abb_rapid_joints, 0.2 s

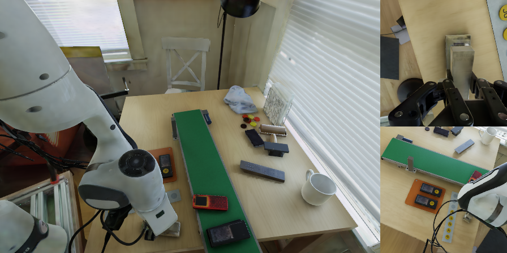R joints -3 12 -10 -164 21 175 6, 322 -105 34, -1 0 -100, 61 79 0, 29. Camera 303 -359 679, 38 63 -68, 85 -53 -2
MoveAbsJ [-2.7,12.4,-10.2,-163.6,20.6,175.0,5.8], vmax, fine, tool0;
g_MoveTo 28.8;

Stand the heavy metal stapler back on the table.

MoveAbsJ [-3.8,13.0,-9.1,-163.5,21.4,176.3,5.2], vmax, fine, tool0;
g_MoveTo 14.6;
